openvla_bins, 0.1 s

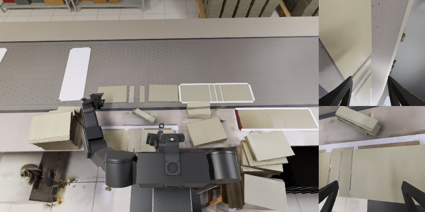R -21 191 1177, -22 -12 97, 96 13 24, 90. L -407 -66 1362, 32 -44 84, -2 -89 -46, 49. Camera 1249, -1 -50 -86

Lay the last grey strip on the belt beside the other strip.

128 128 128 128 128 128 230 128 127 127 128 128 128 128
